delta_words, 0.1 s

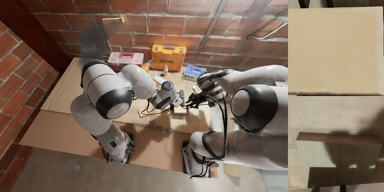R 302 847 408, -51 86 6, -4 4 -100, 26. L 182 854 407, 24 96 11, -8 13 -99, 41. Camera 929, -6 86 51, 100 7 0

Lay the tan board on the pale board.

R left 5 down 29 tipnear 2 cw 1 tipleft 1 close 1 L right 24 down 24 away 3 cw 1 tipright 3 close 1
